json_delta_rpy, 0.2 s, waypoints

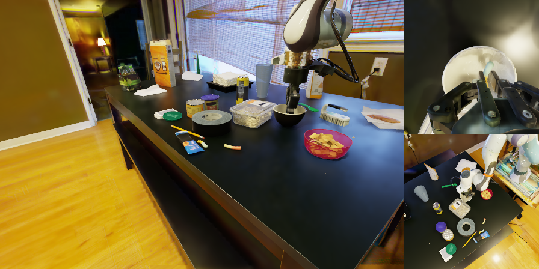R 510 -154 53, -2 1 -100, -58 81 2, 16. Camera 170 510 324, 72 -54 -45, -62 -78 -6

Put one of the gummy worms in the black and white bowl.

{"arm": {"position": {"x": 7.8, "y": -6.2, "z": -14.0}, "rotation": {"roll": -0.6, "pitch": -1.4, "yaw": 0.4}, "grip": 0.01}}
